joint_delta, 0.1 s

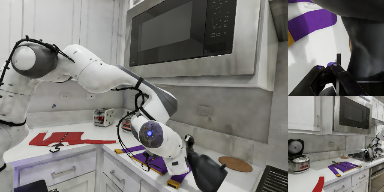R joints -36 18 -10 -110 90 133 -15, 604 -424 174, 89 13 -45, 46 -19 87, 47. Camera 29 -705 440, 70 71 -4, 71 -70 7

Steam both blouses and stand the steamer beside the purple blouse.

R474534494572464406675460
